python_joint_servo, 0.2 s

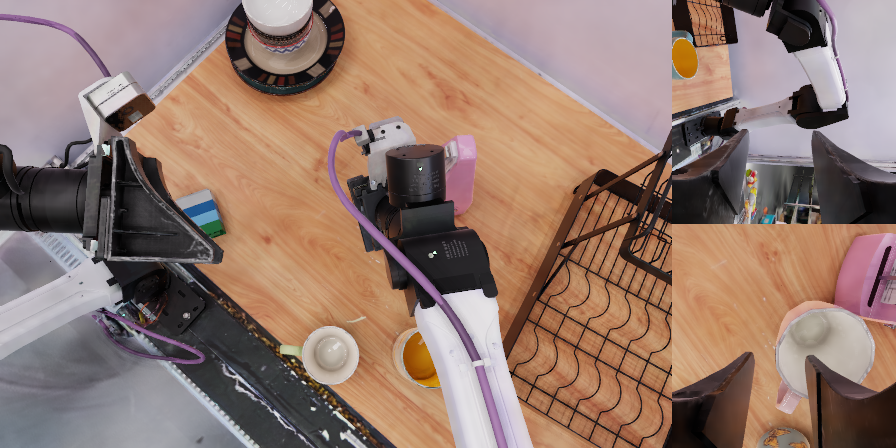R joints 49 112 99 -42 -6 -7, 307 62 147, 30 49 -82, 85 -52 0, 36. L joints -11 27 57 -39 39 -74, 117 147 372, 63 -76 -13, -5 -20 98, 47. Camera 132 2 763, 19 17 -97, 65 -76 0
right.servo_j([0.856, 1.948, 1.726, -0.735, -0.103, -0.127])
right.gripper.move(0.036)
left.servo_j([-0.184, 0.463, 0.991, -0.682, 0.689, -1.295])
left.gripper.move(0.047)

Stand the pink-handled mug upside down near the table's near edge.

right.servo_j([0.855, 1.951, 1.642, -0.655, -0.114, -0.142])
